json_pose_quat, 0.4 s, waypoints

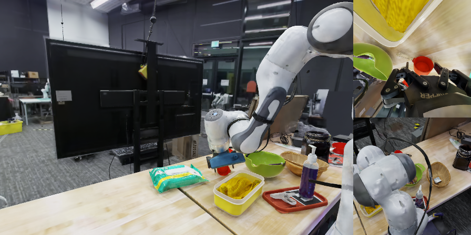R 485 -68 33, 16 -50 -85, 63 72 -30, 82. Camera -20 613 429, 79 -59 -18, -60 -80 3
{"arm": {"position": [0.485, -0.068, 0.033], "rotation": [0.163, 0.305, 0.912, -0.219], "gripper": 0.082}}

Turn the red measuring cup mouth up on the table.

{"arm": {"position": [0.494, -0.068, 0.035], "rotation": [0.176, 0.293, 0.915, -0.214]}}
